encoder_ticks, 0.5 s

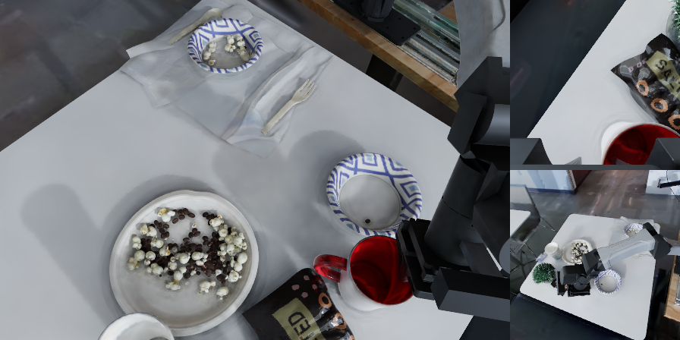R joints 44 145 139 -52 3 4, 420 394 88, 41 32 -85, 63 -78 1, 34. Camera 648 329 578, -31 -34 -88, -74 67 0
2546,3699,3628,1453,2082,2092,34

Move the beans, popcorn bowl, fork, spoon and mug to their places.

2541,3699,3631,1464,2078,2085,34
